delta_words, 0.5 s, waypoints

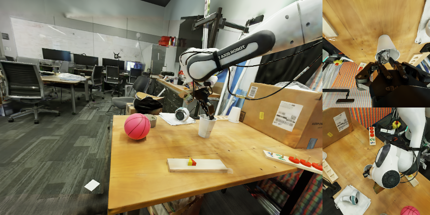R 285 210 642, 53 85 2, -8 2 100, 32. Camera 330, 4 29 96, 99 -13 0

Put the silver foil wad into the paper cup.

R left 3 down 21 away 7 tipaway 1 cw 1 close 32
